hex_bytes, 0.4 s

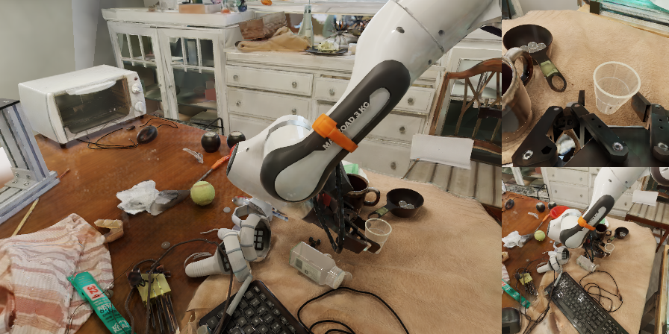R 248 482 516, 84 54 -4, -4 -1 -100, 64. Camera 523, -1 51 86, 100 2 0

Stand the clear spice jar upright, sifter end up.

87D8086287EF7DD81845E
